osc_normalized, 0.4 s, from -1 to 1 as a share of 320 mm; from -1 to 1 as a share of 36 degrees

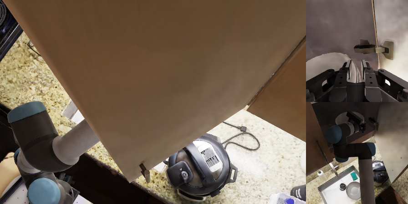R 583 -356 904, 35 -87 -36, -93 -27 -24, 20. Camera 131 -411 1825, 26 15 -95, 51 -86 0

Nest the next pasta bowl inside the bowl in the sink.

[0.006, 0.002, -0.018, 0.030, 0.014, -0.002, 0.52]
